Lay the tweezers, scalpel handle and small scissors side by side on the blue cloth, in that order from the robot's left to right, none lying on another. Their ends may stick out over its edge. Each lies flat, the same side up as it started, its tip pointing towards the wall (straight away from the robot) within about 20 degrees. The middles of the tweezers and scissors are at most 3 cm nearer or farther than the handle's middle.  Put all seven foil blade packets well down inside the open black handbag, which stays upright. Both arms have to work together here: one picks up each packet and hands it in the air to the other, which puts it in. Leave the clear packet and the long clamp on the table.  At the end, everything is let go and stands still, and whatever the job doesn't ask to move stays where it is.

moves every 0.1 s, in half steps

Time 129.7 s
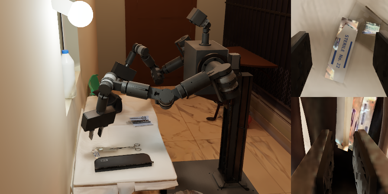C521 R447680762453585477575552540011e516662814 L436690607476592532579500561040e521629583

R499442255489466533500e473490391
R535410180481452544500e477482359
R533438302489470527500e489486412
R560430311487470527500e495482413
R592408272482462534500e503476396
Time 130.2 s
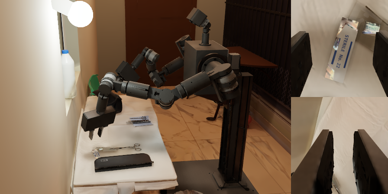C521 R461658692443560445534579551011e512658788 L436690607475592532579500561040e521629583

R596422313485464527500e507480414
R539468432495486512500e503492468
R507494489
hold
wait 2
L498546504504504502500e506526499
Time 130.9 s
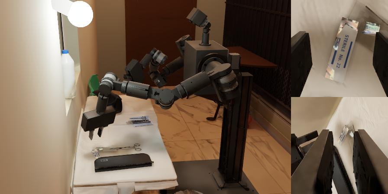C521 R466654683443556440528582551011e513656779 L435691607475591532579500561040e522630582

L496630504509510511500e519576494
L504650498507510511500e527588491
L510582499e517548496
L502516500
hold
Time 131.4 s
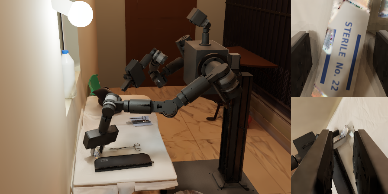C521 R466654683443556440528582551011e513656779 L436712607473589537583502556040e525641582

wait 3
L500502500
L500504500
hold
L500504500
L500504500
L500504500
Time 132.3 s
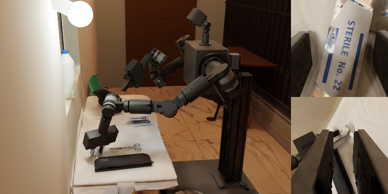C521 R466654683443556440528582551011e513656779 L436713607472589537582502557040e525641582

L500506500
L500506500
L500500500
L500500500
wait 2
R500500500500500500519 L500500500500500500495
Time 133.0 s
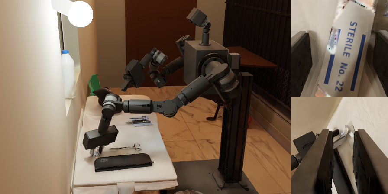C521 R466654683443556440528582551024e513656779 L435713607472588537582502557038e525641582

R500500500500500500519 L500500500500500500495
R500500500500500500506 L500502500500500500494
L500500500500500500494
L500500500500500500494
L500500500500500500494
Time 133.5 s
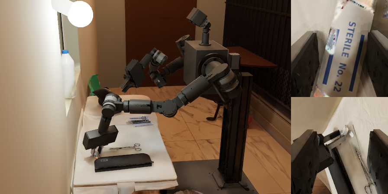C521 R466654683443556440528582551030e513656779 L435713607472588537582503557029e525641582

L500500500500500500494
L500500500500500500494
L500500500500500500495
L501474506500500500495
L503448512500500500507
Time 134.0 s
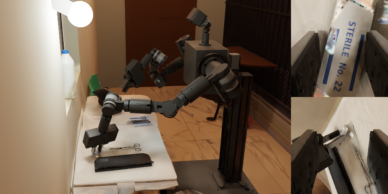C521 R466654683443556440528582551030e513656779 L436708609472588538583502556028e525641582

L512442543509494493500
L518444574518488484500
L521446587520488482500
L521444589520486482500
L521444589520486482500
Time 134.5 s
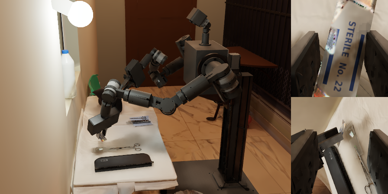C521 R466654683443556440528582551030e513656779 L441696627480586548574481565028e523639586

L519444588520488482500
L521444587520488482500
L521442587520486482500
L521444589520486482500
L521444589520486484500
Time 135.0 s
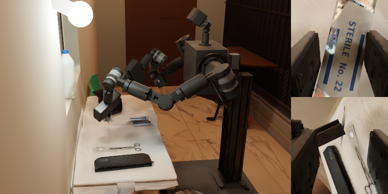C521 R466654683443556440528582551030e513656779 L446681650486578561559457569028e521638593

L521444587520486484500
L521444587522488482500
L521444587522488482500
L521444589520486482500
L521444589520486482500
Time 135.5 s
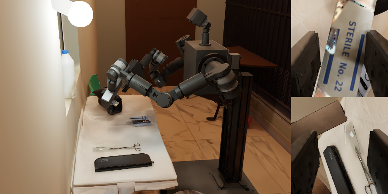C521 R466654683443556440528582551030e513656779 L452664676489566574539434565028e520638601

L521444589520486484500
L523448569511494491500
L523450549
L519460534
L513470526e494486495
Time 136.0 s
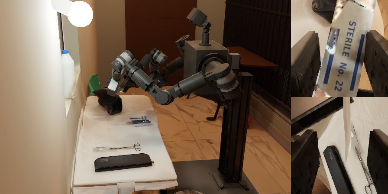C521 R466654683443556440528582551030e513656779 L457654689490563577534429562028e519638607

L507486513e497490490
L502494502
hold
hold
hold
R500500500500500500470
